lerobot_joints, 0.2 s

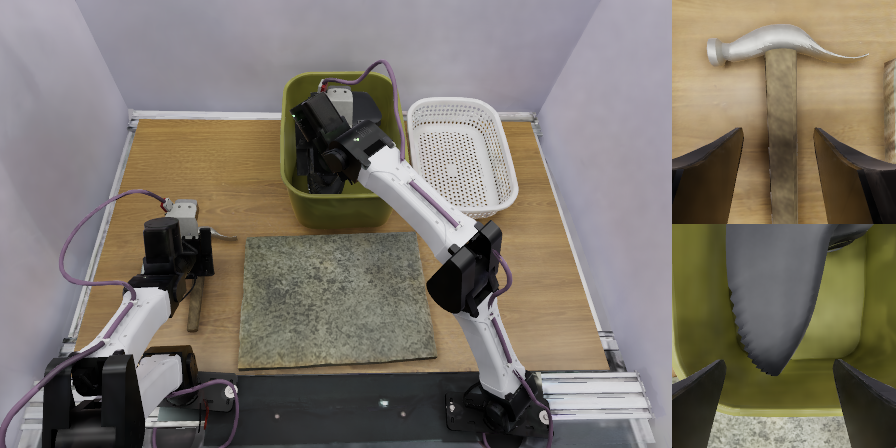R joints 47 131 139 -59 29 30, 423 52 216, 73 8 -68, 12 -99 0, 86. L joints 6 57 18 -1 1 1, 267 337 53, 76 8 -65, 10 -100 -1, 56. Camera -169 18 940, 52 2 -85, 7 -100 2
{"right_j1.pos": 47.3, "right_j2.pos": 130.9, "right_j3.pos": 139.0, "right_j4.pos": -58.9, "right_j5.pos": 29.4, "right_j6.pos": 29.5, "right_grip.pos": 100, "left_j1.pos": 6.4, "left_j2.pos": 57.0, "left_j3.pos": 18.5, "left_j4.pos": -1.3, "left_j5.pos": 0.7, "left_j6.pos": 0.8, "left_grip.pos": 65}

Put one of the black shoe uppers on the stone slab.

{"right_j1.pos": 47.3, "right_j2.pos": 130.9, "right_j3.pos": 139.0, "right_j4.pos": -58.9, "right_j5.pos": 29.4, "right_j6.pos": 29.5, "right_grip.pos": 100, "left_j1.pos": 5.9, "left_j2.pos": 59.2, "left_j3.pos": 17.1, "left_j4.pos": 3.2, "left_j5.pos": 0.5, "left_j6.pos": -0.2, "left_grip.pos": 65}
